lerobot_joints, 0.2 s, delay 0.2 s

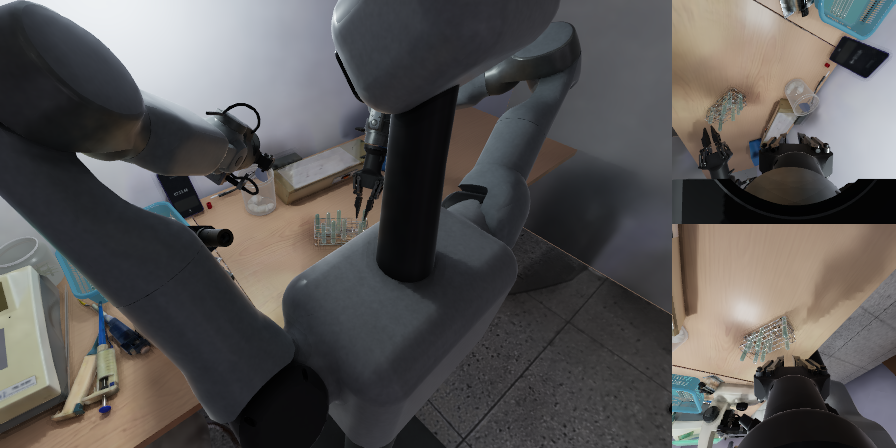R joints 100 34 -147 105 -124 -17 72, 313 -260 107, -23 48 -84, -91 -41 1, 22. L joints 89 81 -64 -109 61 -1 -6, 517 -113 250, 49 -59 -64, 87 35 35, 28. Camera -160 258 733, 54 -49 -69, -67 -74 0
{"right_j1.pos": 100.0, "right_j2.pos": 34.2, "right_j3.pos": -147.3, "right_j4.pos": 104.8, "right_j5.pos": -124.0, "right_j6.pos": -16.9, "right_j7.pos": 72.4, "right_grip.pos": 24, "left_j1.pos": 89.3, "left_j2.pos": 81.3, "left_j3.pos": -64.0, "left_j4.pos": -108.6, "left_j5.pos": 60.7, "left_j6.pos": -1.3, "left_j7.pos": -5.7, "left_grip.pos": 31}

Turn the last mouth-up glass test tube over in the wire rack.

{"right_j1.pos": 101.3, "right_j2.pos": 44.7, "right_j3.pos": -142.6, "right_j4.pos": 109.9, "right_j5.pos": -116.7, "right_j6.pos": 3.5, "right_j7.pos": 63.2, "right_grip.pos": 25, "left_j1.pos": 89.3, "left_j2.pos": 81.3, "left_j3.pos": -64.0, "left_j4.pos": -108.6, "left_j5.pos": 60.7, "left_j6.pos": -1.3, "left_j7.pos": -5.7, "left_grip.pos": 32}
